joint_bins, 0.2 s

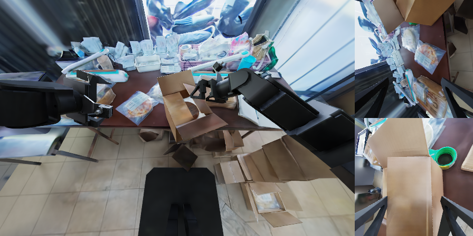R joints -40 37 51 -116 -85 -43 58, 520 -75 221, 26 62 -74, 29 -78 -55, 99. L joints 22 -69 -18 134 25 -53 -53, 443 258 300, 67 -23 -70, -66 24 -71, 99. Torso joints 60. Base. Camera 219 23 565, 50 1 -87, 1 -100 0

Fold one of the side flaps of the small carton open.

111 125 150 121 150 104 135 255 128 128 128 128 128 128 128 253 128 128 128 128
